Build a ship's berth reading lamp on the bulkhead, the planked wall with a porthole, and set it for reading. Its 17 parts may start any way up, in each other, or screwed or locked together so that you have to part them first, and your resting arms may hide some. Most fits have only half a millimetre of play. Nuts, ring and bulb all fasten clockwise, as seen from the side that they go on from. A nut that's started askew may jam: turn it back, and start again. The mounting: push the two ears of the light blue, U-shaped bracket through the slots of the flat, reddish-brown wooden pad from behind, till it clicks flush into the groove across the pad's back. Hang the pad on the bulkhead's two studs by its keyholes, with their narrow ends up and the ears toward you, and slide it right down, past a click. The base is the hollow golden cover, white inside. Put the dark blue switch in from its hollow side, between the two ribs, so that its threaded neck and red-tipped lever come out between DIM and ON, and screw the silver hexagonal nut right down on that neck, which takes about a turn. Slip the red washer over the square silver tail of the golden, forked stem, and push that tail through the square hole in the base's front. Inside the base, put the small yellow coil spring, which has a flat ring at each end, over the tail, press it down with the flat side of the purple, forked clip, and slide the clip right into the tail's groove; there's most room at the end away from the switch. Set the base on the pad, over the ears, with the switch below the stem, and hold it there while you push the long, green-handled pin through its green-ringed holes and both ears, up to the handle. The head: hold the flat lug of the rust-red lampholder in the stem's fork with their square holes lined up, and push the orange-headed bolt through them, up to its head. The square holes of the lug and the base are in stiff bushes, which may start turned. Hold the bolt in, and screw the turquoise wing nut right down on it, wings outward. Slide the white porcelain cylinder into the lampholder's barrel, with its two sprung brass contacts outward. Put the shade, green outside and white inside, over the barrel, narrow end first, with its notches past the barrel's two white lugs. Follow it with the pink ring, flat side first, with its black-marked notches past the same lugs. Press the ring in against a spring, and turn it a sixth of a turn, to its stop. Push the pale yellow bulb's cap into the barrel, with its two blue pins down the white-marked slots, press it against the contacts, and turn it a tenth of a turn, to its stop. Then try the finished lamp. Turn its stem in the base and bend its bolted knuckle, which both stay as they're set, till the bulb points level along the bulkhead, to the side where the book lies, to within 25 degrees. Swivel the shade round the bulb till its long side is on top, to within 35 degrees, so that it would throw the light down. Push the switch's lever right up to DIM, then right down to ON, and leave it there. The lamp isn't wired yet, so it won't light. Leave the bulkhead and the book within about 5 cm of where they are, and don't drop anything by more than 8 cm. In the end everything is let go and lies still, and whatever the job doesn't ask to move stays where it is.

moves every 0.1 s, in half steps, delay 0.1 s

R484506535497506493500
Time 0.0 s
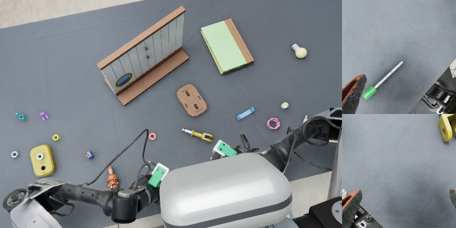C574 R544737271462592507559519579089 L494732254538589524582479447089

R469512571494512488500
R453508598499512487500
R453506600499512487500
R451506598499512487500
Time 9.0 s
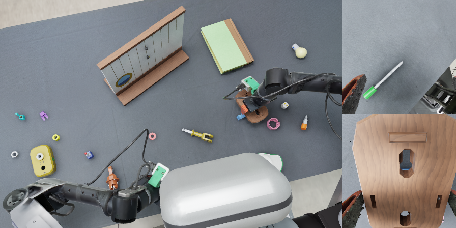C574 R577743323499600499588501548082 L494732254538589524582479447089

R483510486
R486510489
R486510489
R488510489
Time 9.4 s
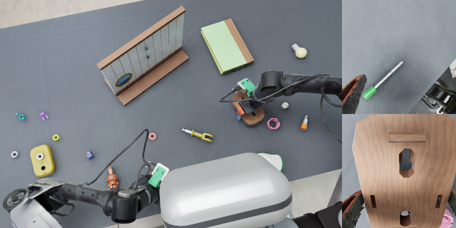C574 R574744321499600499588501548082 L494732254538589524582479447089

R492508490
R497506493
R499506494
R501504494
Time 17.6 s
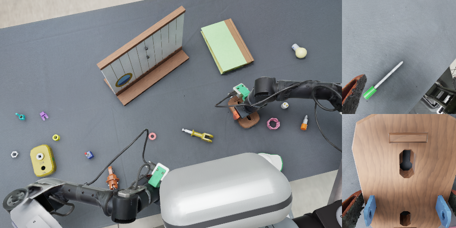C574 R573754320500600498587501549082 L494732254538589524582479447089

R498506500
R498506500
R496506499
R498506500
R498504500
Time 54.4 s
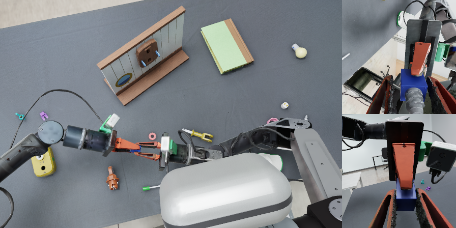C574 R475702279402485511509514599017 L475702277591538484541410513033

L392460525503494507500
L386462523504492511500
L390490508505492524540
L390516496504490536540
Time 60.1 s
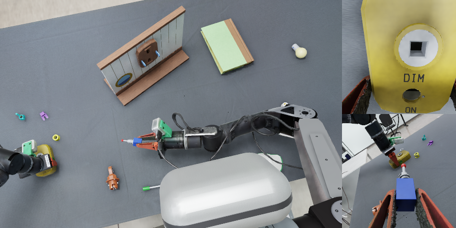C574 R474720288402521499510549587017 L385755269500600500594500535072

R513542534455502473490
R513538525453504473490
R511534517453504473490
R510530509452504475490
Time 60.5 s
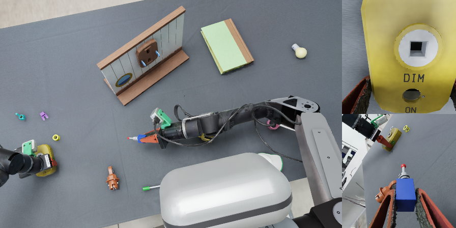C574 R478730292409540487524575562017 L385755269500600500594500535072

R511526507450504476490
R511522498450504478490 L506456499499496496490
R508516492450504478490 L513412499497492493490
R506510483449500480490 L534396512497482485490
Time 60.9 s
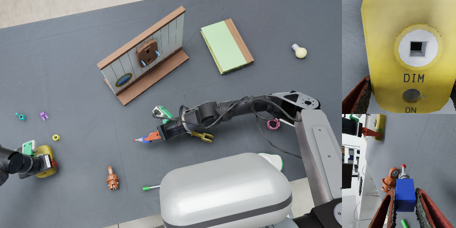C574 R481734291416547473540587529017 L388749268504600496593498536072

R505504479449500482490 L547402519497474477490
R503496476448500484490 L563412520495468470490
R502490472448498486490 L565416521491462465490
R499484469445498490490 L569418522492462463490
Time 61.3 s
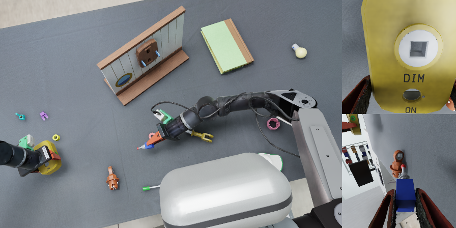C574 R483734286421544457548587500017 L399734271522597494583484554072

R495478466445498491490 L573420523491464465490
R495470468444496495490 L573422521491462465490
R493464468443496497490 L574424519492462463490
R489458477443498499490 L574428519492462463490
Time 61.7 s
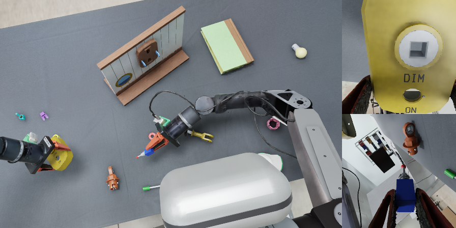C574 R483726280424524439553576463017 L418718275552585497555470578072

R488452481444498504490 L576430517490462463490
R488448491443498508490 L575434515490462463490
R486444497444498510490 L575436515490462463490
R486444509444502512490 L576440515488460460490
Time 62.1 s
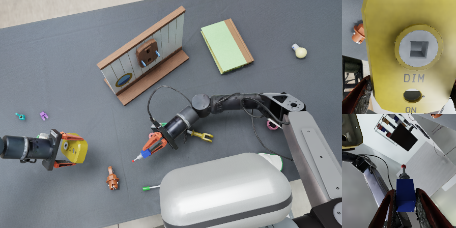C574 R481716279424498435551561439017 L433706279570571506526466590072

R486442517445504514490 L577446513488460460490
R487448530445506516490 L575452511488460462490
R489450539447508519490 L576456509486462462490
R491458549448512521490 L576464509487462460490
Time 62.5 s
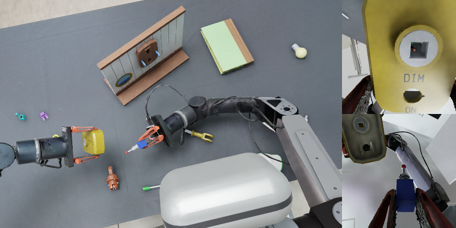C574 R479701286424461447541535416017 L452693285584547526486472595072

R494462554448514521490 L578472510488462462490
R495482530469508511490 L545488500491478477490
R498500502491500504490 L512498491495496493490
R498504498 L495502497
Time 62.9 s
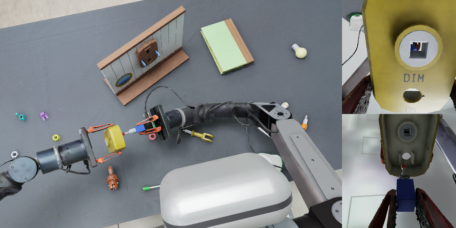C574 R478696294426444463533519407017 L463690285587534537468481593072

R498504500 L492500500
R499502496 L492498500
R499502496 L494498501
R498502498 L494500501
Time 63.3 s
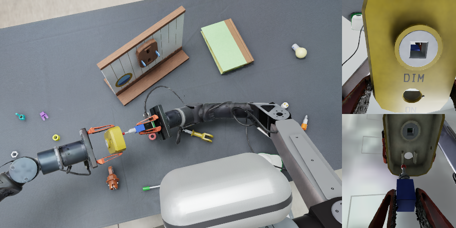C574 R478696294426444463533519407017 L463690285587534536468482593072

L496500501
hold
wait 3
L505506513
L512512529500498500490
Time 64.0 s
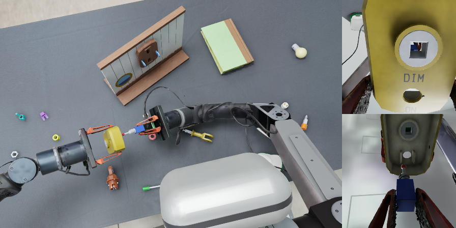C574 R478696293426444463533519407017 L462690286586534537467482593072

L526514529
L538512515
L537512506
L524508501
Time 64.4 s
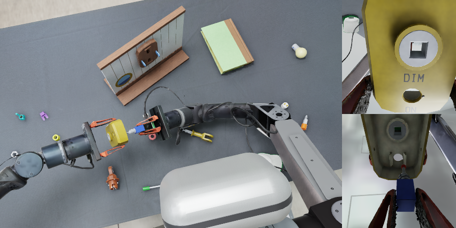C574 R478696293426444463533519407017 L464692291585535540465481592072

L522506501
L522506503
L524506503
L526504504
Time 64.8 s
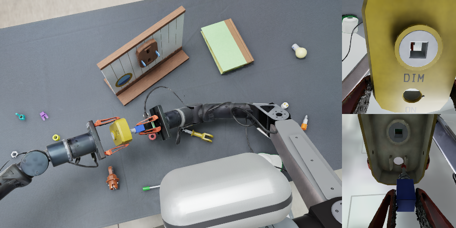C574 R478696294426444463532519407017 L467694292585535539465481592072

L524504503
L524504503
L518502500
R499498496 L516500500
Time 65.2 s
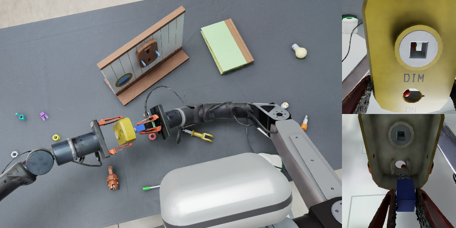C574 R478697294426444463532519407017 L469695293585535539465482592072

R499498496 L510500500
L508500500
L506500499
L506500499
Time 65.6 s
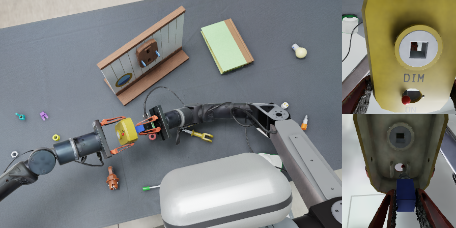C574 R478696293426444463533519407017 L470695293585534539465482592072

L506500499
L504498499
hold
hold
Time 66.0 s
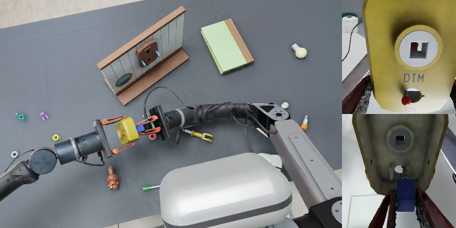C574 R478696293426444463533519407018 L471695293586534539465482592072

hold
L507502497500502498490
L512504494503504497490
L512504494
L507504497
L504502501
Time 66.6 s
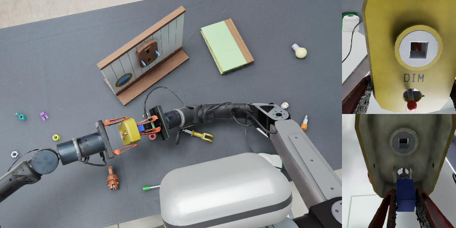C574 R478696293426444463533519407018 L473695292587533538467481592072

L505502503
L505502503
L504502501
hold
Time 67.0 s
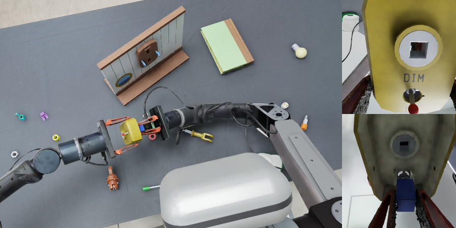C574 R478696293426444463533519407018 L474695292587532538467481592072

hold
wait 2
L503502503498498500490
L507504504
L510504502
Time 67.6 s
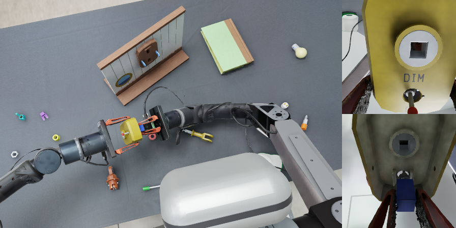C574 R478696293426444463533519407018 L474696293586533539466481592072

L512504501
L512504503
L514504501500502500490
L514504501
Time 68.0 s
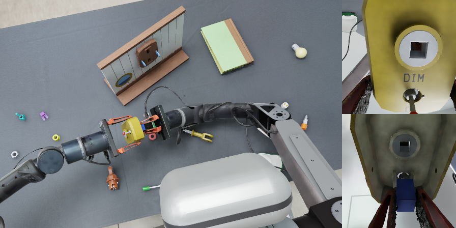C574 R479697294426444463532519407018 L475696294586533539465481592072

R497498497 L516504502
R495496495 L500500500500500500490
R495496495 L500500500
R495496495
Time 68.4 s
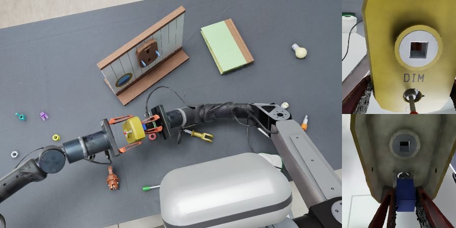C574 R479697294426444463532518407018 L475697294586533539465481592072

R497496495
R497496495
R497496495 L502500498
R497496495
R497496497 L503500497
R499498496 L503500495
R499498496 L504500493
R498498498 L506500493
L506500493
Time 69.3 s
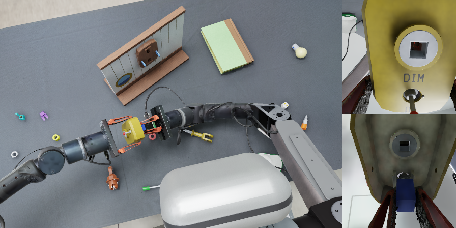C574 R478697294426444463532518407018 L475696294586533540465481592072

L505500495
L505500495
L505500495
L503500495
L503500495
L500500500
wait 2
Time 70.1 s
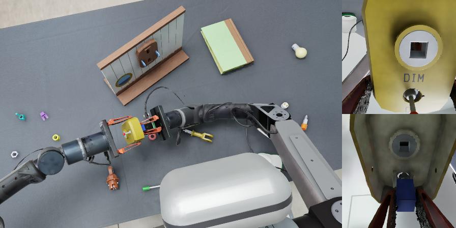C574 R478697294426444463533518407018 L475696293586533540465481592072

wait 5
L502500498
L503500497
L501500496
L501498494
L502498492
L502498492
L502498492
L502498492
L502498492
L501500494
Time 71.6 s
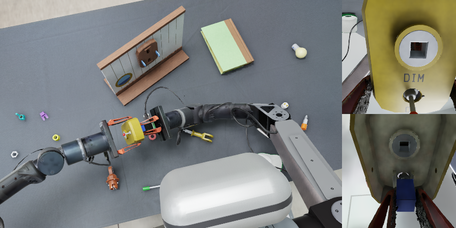C574 R478697293427443462533519407018 L475696293586533539465481592072

hold
hold
L500500500
hold
hold
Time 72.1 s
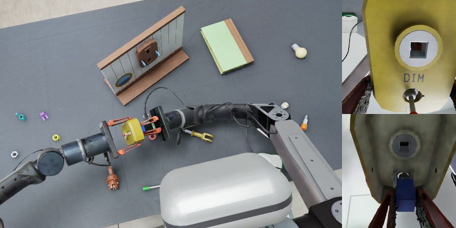C574 R478697293427444462533519408018 L475696293586533540465481592072

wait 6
L500500502
L502500500
L502500500
hold
L506502501
L506502501
L508502502
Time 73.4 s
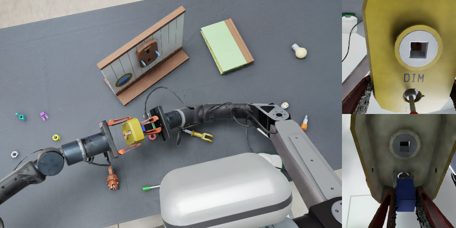C574 R478697293426444462533519407018 L475696293586533540465480592072

L506502499
L506502499
L506502499
L508502500
R498498498 L509502498
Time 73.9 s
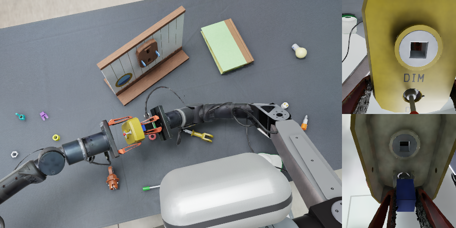C574 R479697294426444463532519407018 L475697293585533540465480592072

R499498496 L507500497
R497496495 L507500497
R497496495 L509500498
R497496495 L509500498
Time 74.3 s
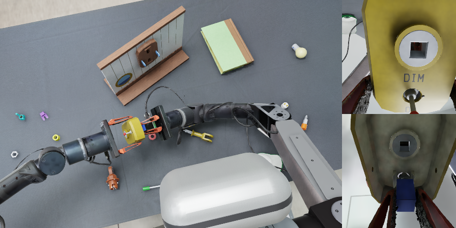C574 R479697294426444463532519407018 L475697293585533540465480592072

R497496495 L509500498
R497496495 L509500498
R497496495 L509500498
R497496495 L509500498
R495496495 L500500500500500500490
R495496495
R495496495
R495496495
R497496495
R497496495
R497496495
R497496495
R497496495
R497496495
R497496495
R497496495
R497496495 L492496498500502498490
R497496495 L486494497
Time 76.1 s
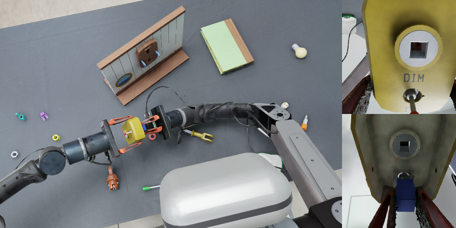C574 R479697294426444463532519407017 L475696293586533539466480592072

R499498496 L480494499500502500490
L479496501
R504500501 L489500504
R509504506 L494500507502498500490
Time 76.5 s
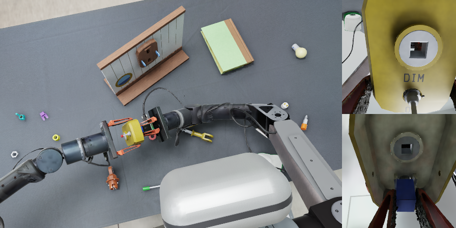C574 R477696292427444462533519408017 L475696292588532536468482593072

R508506508 L494500507
R507504506 L496502507
R503502503 L496502507
L494502507
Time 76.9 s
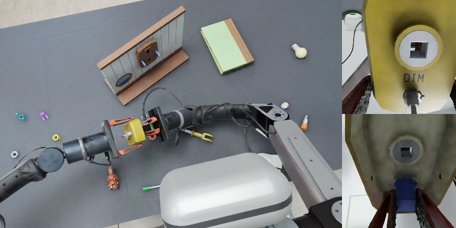C574 R477696292427443462533519408017 L476696292588532536469481593072

L490502506
L488502506
L488502506
L488502506
L489502504
L493502503
L496500501
L496500501
